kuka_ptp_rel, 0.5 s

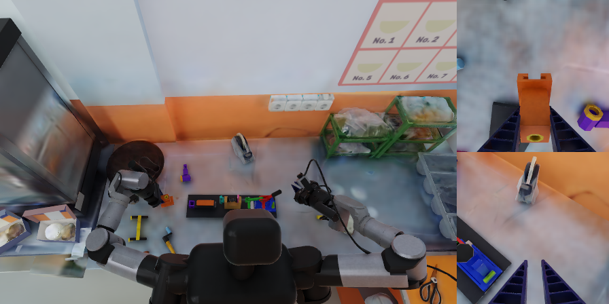R joints -58 -120 75 -136 -32 6 -39, 394 -290 216, 72 38 -58, 57 -80 19, 19. L joints -40 74 -26 -87 91 84 -29, 393 345 95, 5 -21 -98, 98 22 0, 32. Camera -100 49 1320, 53 -3 -85, -5 -100 1

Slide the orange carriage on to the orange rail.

L: PTP_REL {A1 -8.28, A2 -7.26, A3 -4.82, A4 -6.47, A5 -2.61, A6 4.61, A7 -2.33}
L: GRIP(0.0)
